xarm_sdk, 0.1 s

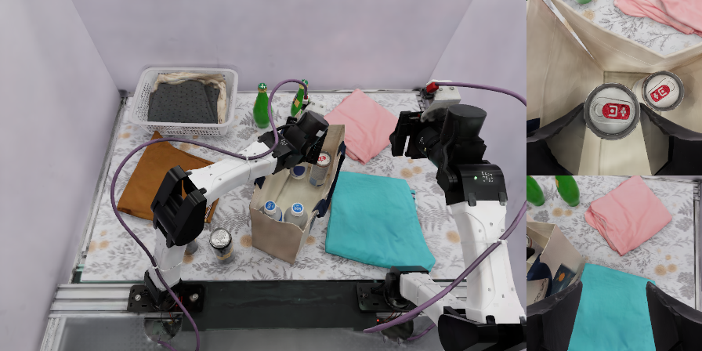R 294 -288 343, 90 9 -44, 10 -99 0, 61. L 376 -68 184, 74 -25 -62, -35 -94 -4, 53. Camera -193 39 971, 52 0 -86, 0 -100 -1
right.set_servo_cartesian([293.7, -287.9, 342.7, -179.6, -64.2, 5.5])
right.set_gripper_position(606)
left.set_servo_cartesian([375.9, -68.1, 184.2, -176.4, -51.5, -23.4])
left.set_gripper_position(522)

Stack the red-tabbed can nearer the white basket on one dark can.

right.set_servo_cartesian([293.7, -287.9, 342.7, -179.7, -64.3, 5.5])
right.set_gripper_position(608)
left.set_servo_cartesian([355.5, -67.1, 248.4, -180.8, -54.1, -19.3])
left.set_gripper_position(115)
